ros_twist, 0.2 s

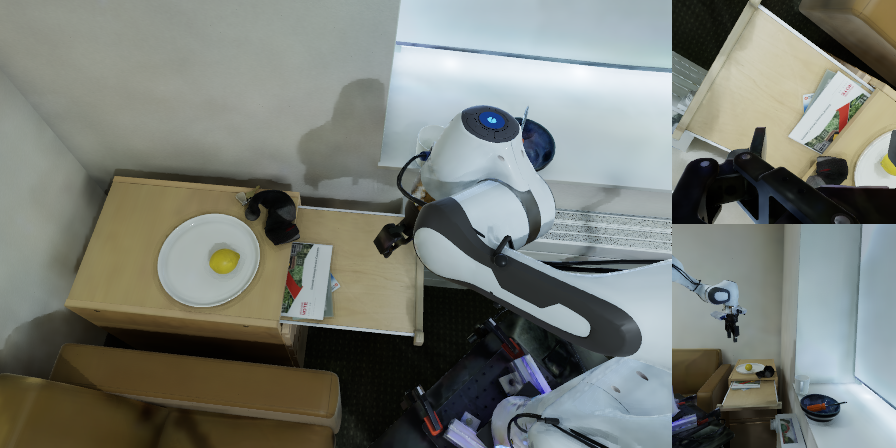R 396 19 553, 9 14 -99, 21 96 16, 84. Camera 205 331 1321, 35 -28 -89, -64 -77 -1

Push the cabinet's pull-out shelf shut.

twist: {linear: {x: 0.093, y: -0.038, z: -0.182}, angular: {x: 0.69, y: 0.05, z: -0.05}}
gripper: {position: 0.084}
